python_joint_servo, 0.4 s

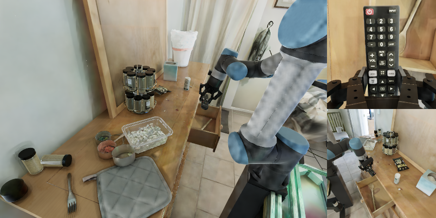R joints -239 -95 129 -128 -77 17, 370 -252 360, 23 5 -97, -94 -24 -24, 38. Camera 231 607 806, 36 -76 -54, -89 -46 6
arm.servo_j([-4.178, -1.663, 2.247, -2.229, -1.342, 0.290])
arm.gripper.move(0.038)

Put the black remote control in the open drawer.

arm.servo_j([-4.391, -1.654, 2.295, -2.296, -1.305, 0.309])
arm.gripper.move(0.000)
